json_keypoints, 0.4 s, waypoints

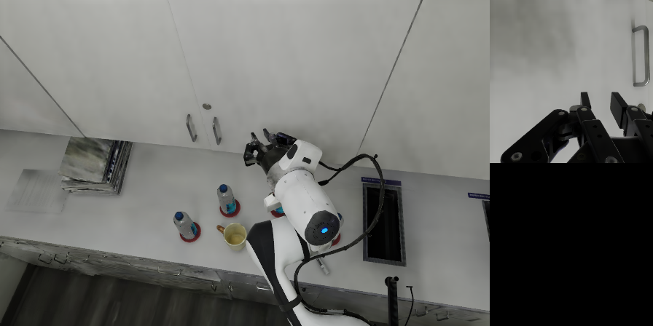R 641 30 685, 85 35 -39, -38 92 -1, 29. Camera 148 -2 1408, 49 8 -87, 4 -100 -7
{"arm": {"points": [538.5, -12.3, 731.6, 650.1, 7.4, 685.1, 631.4, 52.4, 684.9]}}

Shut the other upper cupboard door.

{"arm": {"points": [489.2, -8.3, 722.4, 611.5, -13.6, 675.0, 570.2, 84.3, 676.6]}}
